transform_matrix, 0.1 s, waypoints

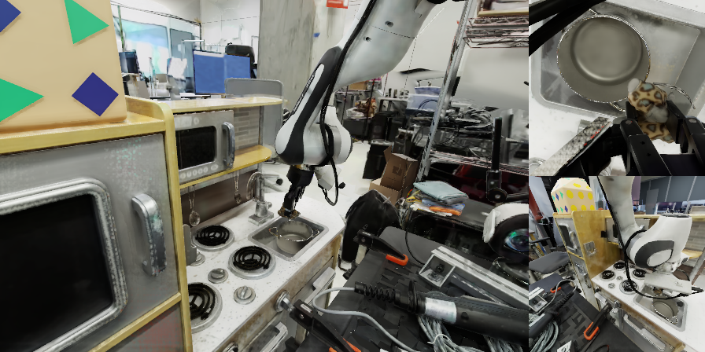R 624 -211 100, 20 -1 -98, -28 96 -7, 32. Camera 215 401 495, 61 -71 -36, -75 -66 5
matrix: -0.939 -0.282 0.196 0.624 -0.290 0.957 -0.015 -0.211 -0.183 -0.071 -0.981 0.100; gripper: 0.032

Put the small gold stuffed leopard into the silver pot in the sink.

matrix: -0.932 -0.312 0.186 0.628 -0.318 0.948 -0.002 -0.247 -0.176 -0.061 -0.982 0.087; gripper: 0.000
